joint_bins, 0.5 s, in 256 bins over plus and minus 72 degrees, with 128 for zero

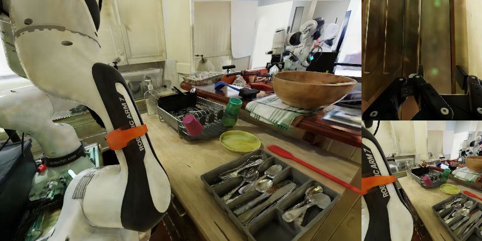R joints -50 30 -22 -132 66 113 -49, 272 -331 -25, 60 48 -64, 72 3 70, 51. Camera 184 -640 437, 42 79 -44, 87 -49 -6

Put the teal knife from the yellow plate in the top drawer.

done
